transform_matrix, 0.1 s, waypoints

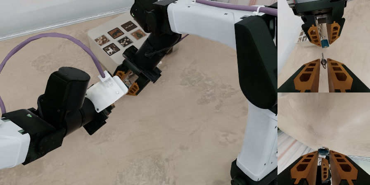R 322 -121 119, -1 60 -80, -76 -52 -39, 22. L 294 -64 132, 56 -58 -59, -83 -37 -42, 13. Camera -120 -12 697, 57 -19 -80, -33 -94 -1
right matrix: 0.652 -0.758 -0.010 0.322 -0.600 -0.524 0.604 -0.121 -0.463 -0.388 -0.797 0.119; gripper: 0.022
left matrix: -0.030 -0.827 0.562 0.294 -0.725 -0.369 -0.582 -0.064 0.688 -0.425 -0.588 0.132; gripper: 0.013

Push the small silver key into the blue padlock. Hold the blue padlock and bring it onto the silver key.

right matrix: 0.658 -0.753 -0.007 0.324 -0.595 -0.526 0.608 -0.118 -0.462 -0.395 -0.794 0.121; gripper: 0.012
left matrix: -0.027 -0.825 0.565 0.293 -0.726 -0.373 -0.579 -0.064 0.688 -0.425 -0.589 0.134; gripper: 0.006
